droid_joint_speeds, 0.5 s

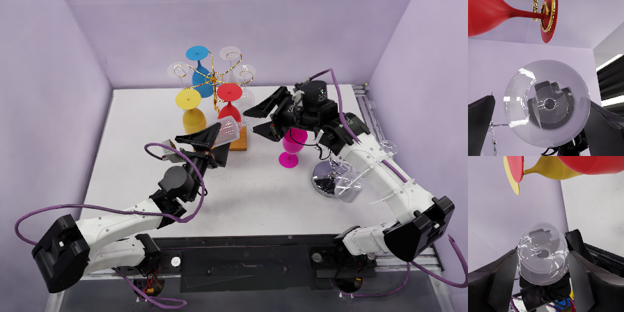R joints 30 76 80 -31 -20 77, 288 -27 356, 55 72 -41, -20 -36 -91, 56. L joints -51 60 26 45 -31 -97, 270 63 315, 93 -33 16, -8 24 97, 91. Camera -204 25 954, 53 0 -84, -2 -100 -2

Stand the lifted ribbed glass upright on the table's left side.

[0.00, 0.00, 0.00, 0.00, 0.00, 0.00, 0.83, -0.01, -0.01, 0.00, -0.02, -0.01, -0.01, 0.00]
